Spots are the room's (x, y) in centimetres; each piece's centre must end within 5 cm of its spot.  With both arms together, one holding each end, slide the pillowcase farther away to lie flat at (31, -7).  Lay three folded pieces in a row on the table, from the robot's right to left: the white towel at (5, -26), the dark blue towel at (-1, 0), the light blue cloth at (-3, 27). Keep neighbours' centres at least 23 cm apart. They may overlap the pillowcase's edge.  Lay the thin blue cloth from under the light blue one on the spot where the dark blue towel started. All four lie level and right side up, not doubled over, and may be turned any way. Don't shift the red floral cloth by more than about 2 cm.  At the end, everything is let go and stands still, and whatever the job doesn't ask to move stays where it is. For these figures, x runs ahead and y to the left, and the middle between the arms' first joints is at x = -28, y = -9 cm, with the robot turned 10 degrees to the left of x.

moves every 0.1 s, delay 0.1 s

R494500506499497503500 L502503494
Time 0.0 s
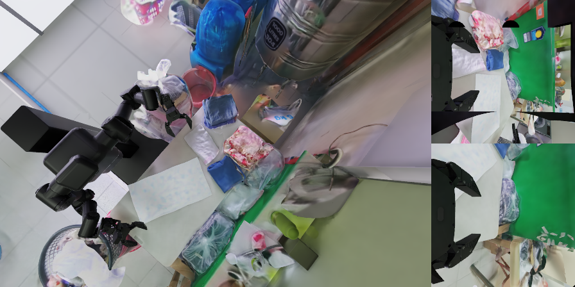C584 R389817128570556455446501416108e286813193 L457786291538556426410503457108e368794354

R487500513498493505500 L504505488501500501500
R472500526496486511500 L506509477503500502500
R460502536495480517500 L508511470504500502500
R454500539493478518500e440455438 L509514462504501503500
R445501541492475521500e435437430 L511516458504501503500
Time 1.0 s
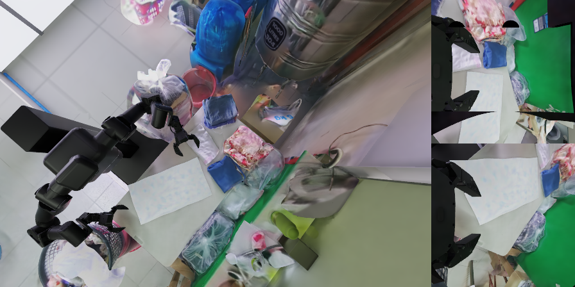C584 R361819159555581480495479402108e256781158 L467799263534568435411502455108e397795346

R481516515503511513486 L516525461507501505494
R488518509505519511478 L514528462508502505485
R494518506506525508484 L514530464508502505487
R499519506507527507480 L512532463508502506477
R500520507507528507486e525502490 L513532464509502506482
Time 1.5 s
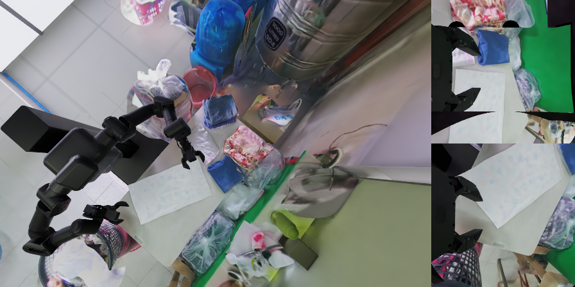C584 R351827165531592476473484405087e262768147 L474812243528578444410502457096e418787338

R501520507507529507481e529478478 L513534466510503505475e534481468
R498518500505531508486 L513535467510504505482e531481465
R497519499505533508481e538472478 L513536469510503505476
R497519498505534509486e540476482 L516534470510502504483
R498519499505533509481e539484487 L513530472509502504479
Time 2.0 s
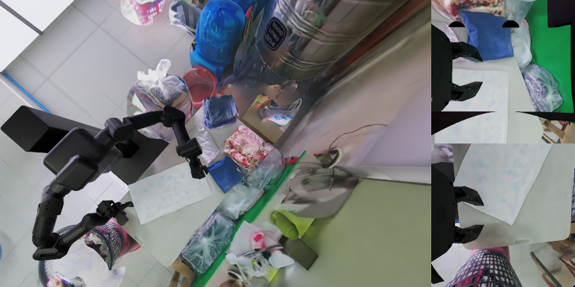C584 R351837169505598480428490432059e276764139 L482832225518589458408500461061e434780318

R500517499504529507486 L513526476508502503486e517483462
R501512500503520505488 L510519482506501502488e513484472
R500508501502513504494 L507514489505501502493
R501503500501506501500 L502507493
L502502498
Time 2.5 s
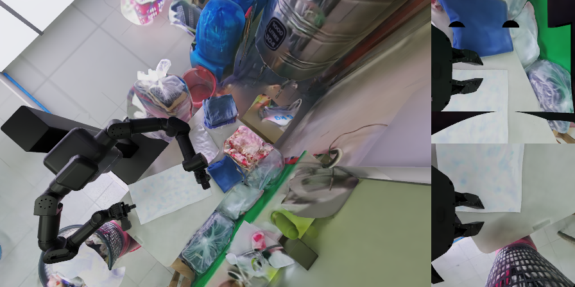C584 R350844170489599488408485464041e288761136 L485842215512594468407500464041e440774302

L502500501
hold
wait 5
R502507503501499496500 L500507503500499500500
R504515506503499493500 L500514506499498500500
R500519507504499492500 L499519507500497501500
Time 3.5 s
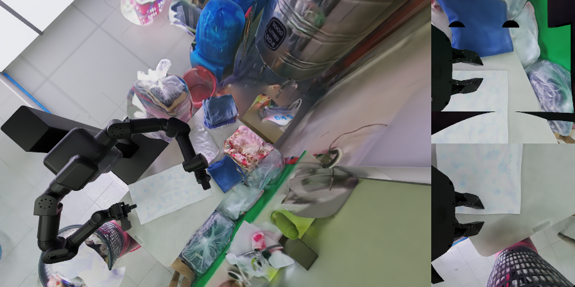C584 R352845170494599489407490464041e287761136 L486844216513594468407501463040e440774302

R500518506504499492500 L497519506
R497516504502500496500e493498500 L496515501
R497513502 L497514501
R500509500 L498511500e501497504
R501507499 L498509500e502495504
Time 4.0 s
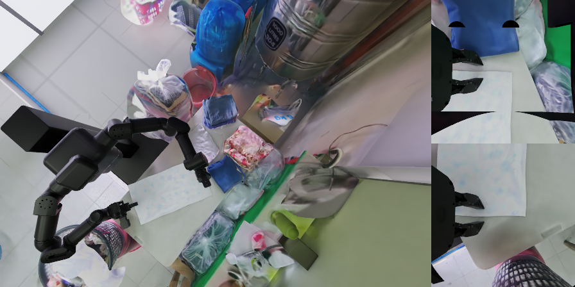C584 R352853172502600493407499463041e282761137 L486851217513594468408500461040e438777303

R501505500 L499504501
R500503500
hold
L498500500
L498500500
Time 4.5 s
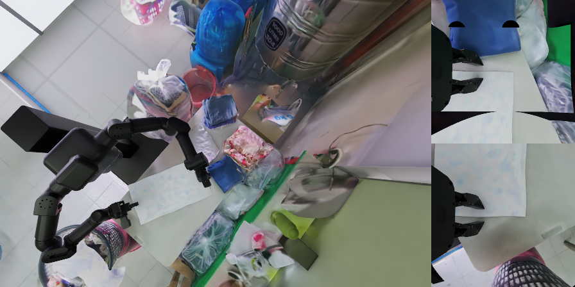C584 R352854172502600493407500463041e283762137 L487853218514594469408501461040e439776304

L498500499
hold
hold
R500501501 L499501500
R500502501 L499502500
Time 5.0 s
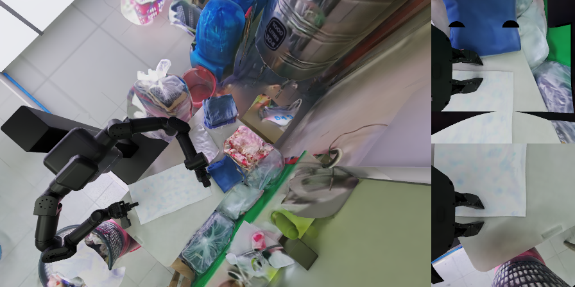C584 R352854172502600493407500463041e283762137 L486853218513594469408500461040e439776304

R500503500 L499503500
R500500500 L500500500
R500500500 L500500500
R500499500
R500498500
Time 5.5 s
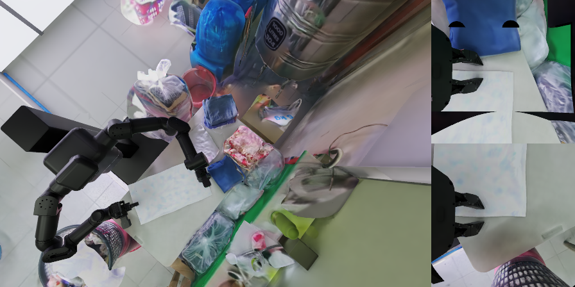C584 R352855172502600493407500463041e283762137 L486853217513594469408500461040e439776304

R500497500
R500498500
hold
L500502500
L500503500
L500504500
L500504500
L500504501
L500503501
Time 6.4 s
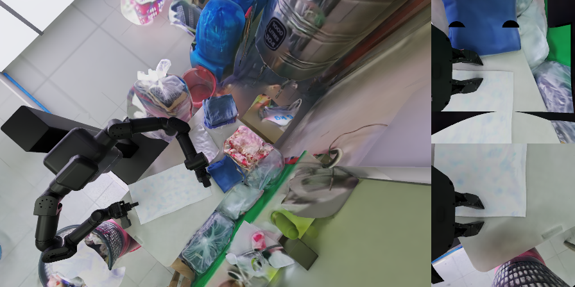C584 R352854172502600493407500463041e283762137 L486854217513594468408499461040e439776303

L500502501
L500502501
L500502501
L500502501
L500502501
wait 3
R500501500
R500503500
R500503500
R500504500
R500504500
R499503501
R499502501
R499502501
R499502501
R500502501
R500502501
hold
R499501501500500500483 L500501501500500500484
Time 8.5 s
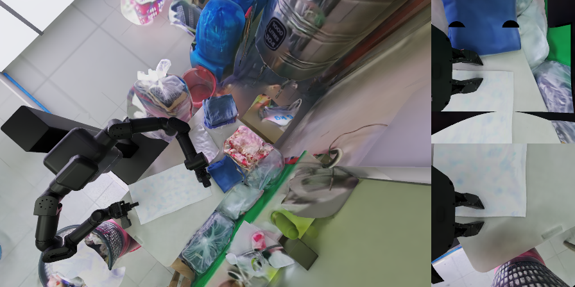C584 R353855172503600493407500463041e283762137 L486854217513594468408500461040e438777303

R499501501500500500483 L500501501500500500484
R498502500500500501463 L501501501500500500463
R496502500500500501470 L502501503501499499470
R495503499500501502481 L503502504501499499480
R498503501501500501492 L499503504501500500491
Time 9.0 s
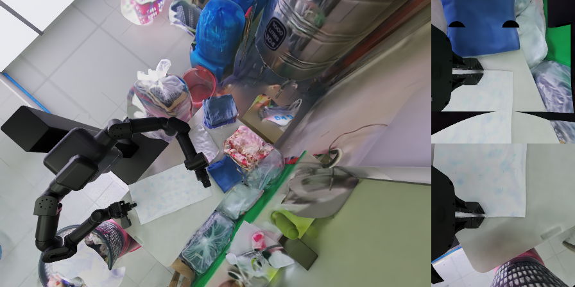C584 R353854172503600492407500463009e283762137 L486854216513594467408500461009e438777303

R498502501501500501492 L500502503501500500491
R498502501500500500492 L500502503501500500491
R498499501 L500499503
R498496501 L500496503
R498488501 L500488503
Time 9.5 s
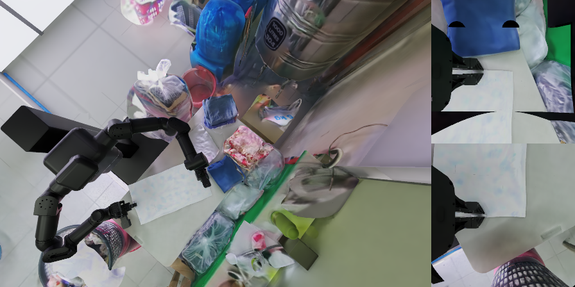C584 R353854172503600492407500463009e283762137 L486854216513594468408500462009e439776303

R498481501 L500481502
R501486499 L502484501
R502494498 L504489498e503492503
R500498499 L502495499e503493503
L503495499
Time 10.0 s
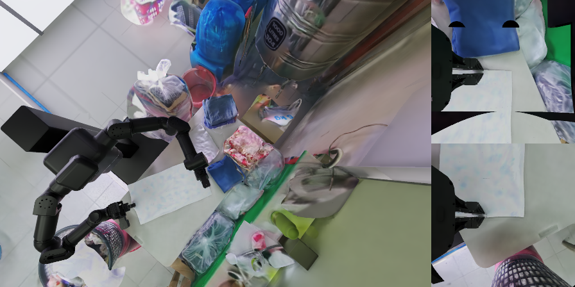C584 R352850172503600493407500463009e282760137 L485850218513594469408500462009e439775304

L502496499
L502495499
L502497500
L502498500
L501498500
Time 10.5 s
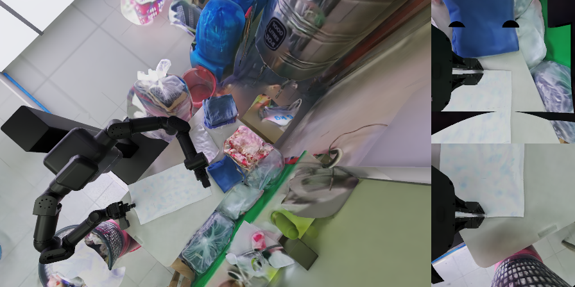C584 R353849172503600493407500463009e282760137 L486849218513594469408500462009e440774304

hold
hold
hold
R501500495 L501499498499499500492
R502500490501499501492 L502499497499498500492
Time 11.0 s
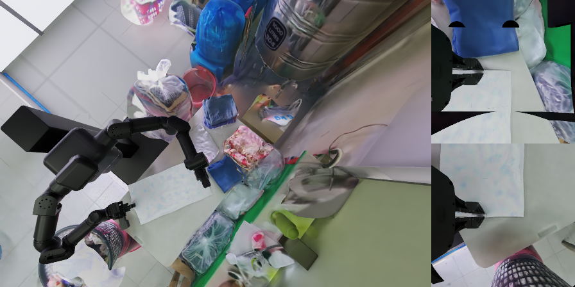C584 R353849172503600493407500463009e282760137 L486849217513594469408500461009e440774304

R507500477499497501492 L502500494499496500492
R511500467497495500492 L503500491500495500492
R514500459496495500492 L503500489500494500492
R515500455496494500492 L503499488499493500492e500501490
R517500453496494499492 L502500488499492500492e500500491
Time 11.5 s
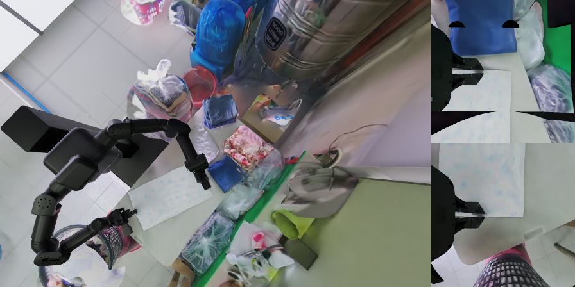C584 R356849160503600491410498456009e281757136 L486849214515594469410500456009e439776301

R517499453496494499492 L503500488500493499492
R517499453496494499492 L502500487499493499492
R519499454496494499492 L501500488499493500492
R519499454495494499492 L500502489500493500492
R520499453495494499492 L500501488500493500492
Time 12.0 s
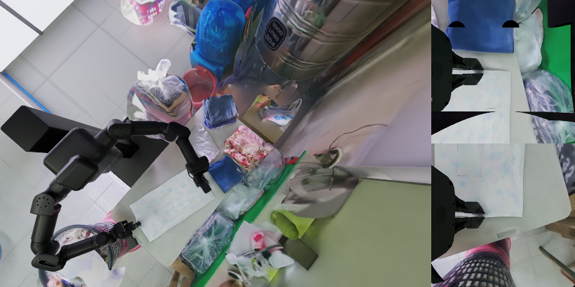C584 R365849136506599485417496445009e285753135 L486848207520593470417500444009e438778295

R520499454495494499492 L499501488500493500492e499501491
R520499453495494499492 L498502488500493500492e500500493
R521499454496493498492e518503500 L499502487500493499492
R520499454496493498492e519504500 L497502486500493500492
R519503455496494499492 L496505485499493500492
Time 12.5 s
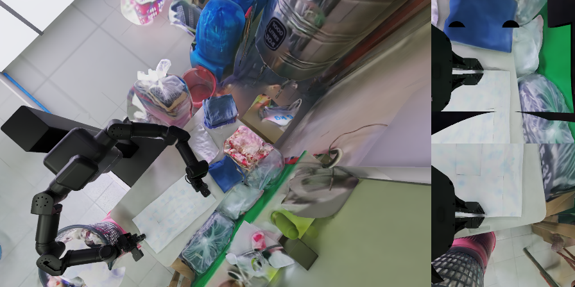C584 R375848114511597479425494435009e293752134 L486848200525593472425500434009e437780289

R519506456496494499492 L496508486499492500492
R519507459497494500492 L496510487500493501492
R516508463498495501492 L495510487500494501492
R511506473499497500492 L497507491500496500492
R506504482499498500492 L497505494500497501492
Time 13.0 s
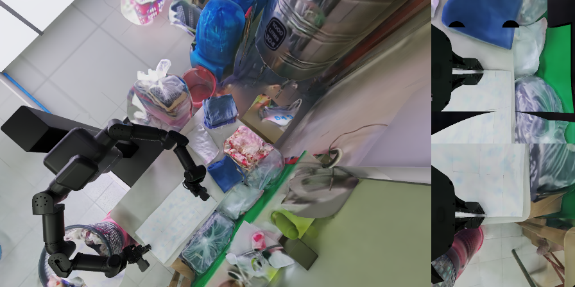C584 R384851095515596477432493427009e306753135 L484851193528592475433500426009e433783283

R502502491 L498503497
R500501495 L499502499
R499501497
R499501498
R499501498
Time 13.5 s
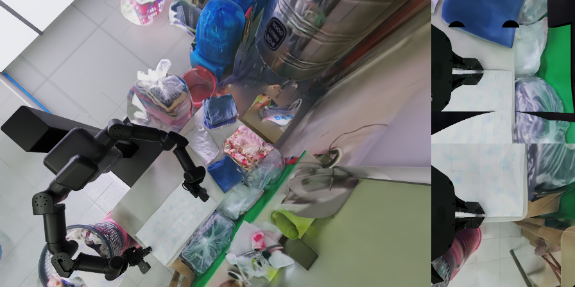C584 R385852092516596477433493426009e309753135 L484852192528593475434500425009e433784281

R499501498
R499501498
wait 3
R500499499500500501506 L500500500500500500507
hold
R500498500500500500519 L500499500500500499520
R499498500500500500518 L500498500500500499520
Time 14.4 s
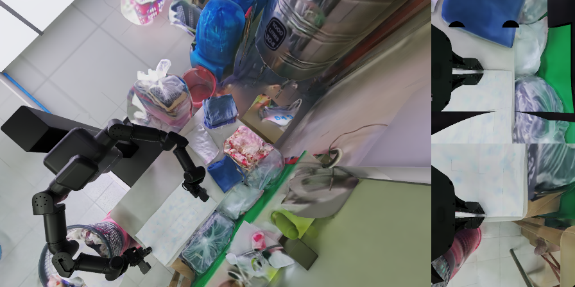C584 R385852091515596476433492426011e309752135 L484852192528593475435500424011e433784281

R499486501500500500527 L498483500500500500527
R501474505501500499518 L497467499501500501517
R501462511498499495529 L493461510504500501510
R499456514495499493522 L487464523508500500500
R497459519495498491537 L479481542512501499500
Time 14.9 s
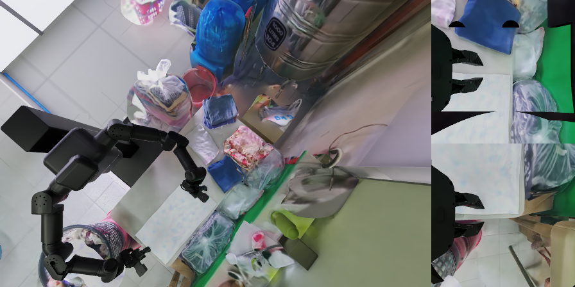C584 R382842092516595473432490427047e302749134 L483840197529594482437505423038e434781283

R498462521494498490528 L474494555514503499500
R496465520493498490540 L472503561514504499500e520472564
R496467520494498490530 L475503564514505496500
R497477515496499493525 L474503562508507495500
R499485511498499496513 L475503562502508496500
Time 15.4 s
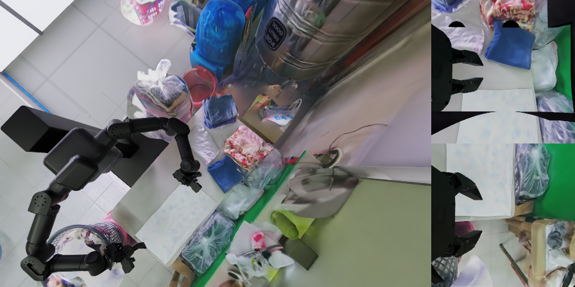C584 R380826099529588462432491427094e282746134 L474836223531595501436522426038e439775303

R502493508499499498506 L477504564496508495500e483469583
R502496504e497504501 L481503564492508493500e473449588
R503498503 L482504564489509493500
R502500503 L484503539493507497500
R502500503 L482504542493508497500
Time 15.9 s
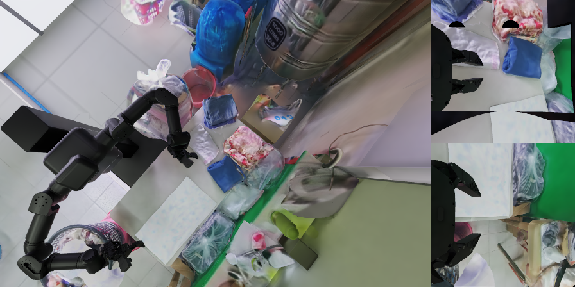C584 R379822102532586460432491427107e278746135 L467837257541590486430521432038e428750345

R502499503 L483505550487509495500
R502499502 L479509569489508495500
R502499502 L477512550492506499500
R501500502 L483511536496503500500e488478500
R501500501 L491505515e498490497
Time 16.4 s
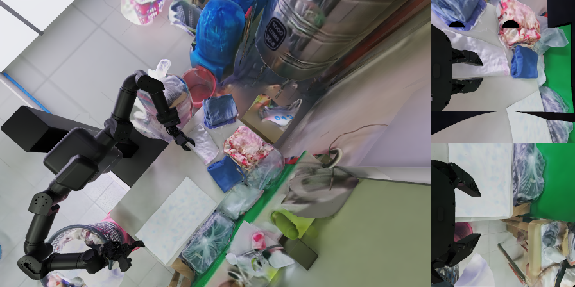C584 R379822102533586460432492427107e278746135 L462838279546581463423515438038e412721356

L493505508
L496502500
L497501499
L496501499
L496501499
L497501499
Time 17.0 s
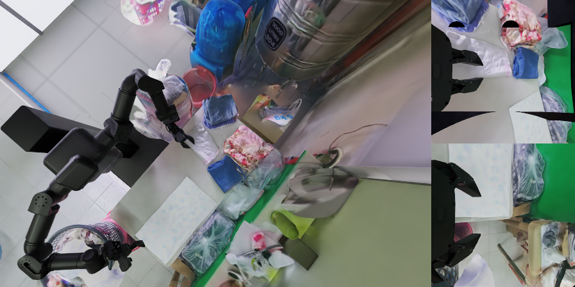C584 R379822102533586460432492427107e278746135 L461839282546581463423515438038e412719356

L498501499
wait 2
L495510498
L492520496500500501500
L492525497
L495523498
L498519500
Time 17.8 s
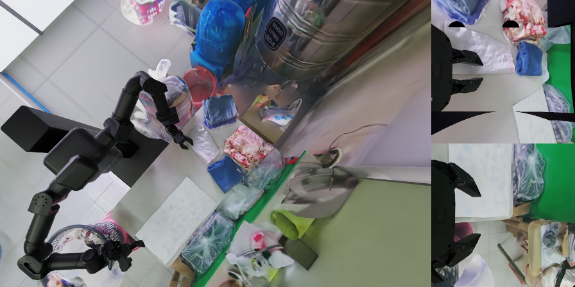C584 R379822102533586460432492427107e278746135 L458846280545581462422514439038e415725356

L500514501
L502509502
L502507501
L502506501
L502506501
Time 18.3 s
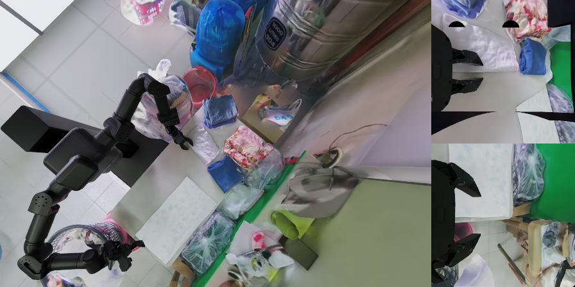C584 R379822102533586460432492427107e278746135 L457852280545581462422514438039e417730355

L501504502
L501502502
L500502502
L500502502
L500502502
L500502502
L500501502
L500501502
L500501502
L500501502500500501485
